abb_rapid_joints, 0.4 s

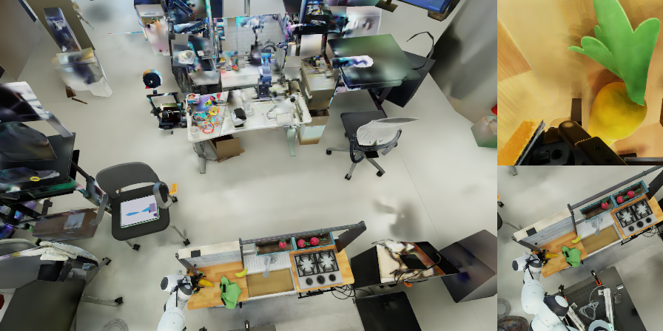R joints 35 70 -16 -82 -20 138 151, 618 147 22, 6 -50 -87, 95 -23 20, 59. Camera 420 -136 1851, 50 -5 -86, -9 -100 0
MoveAbsJ [35.4,70.0,-16.5,-82.3,-19.9,138.3,151.5], vmax, fine, tool0;
g_MoveTo 59.4;

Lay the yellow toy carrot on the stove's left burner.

g_MoveTo 16.6;
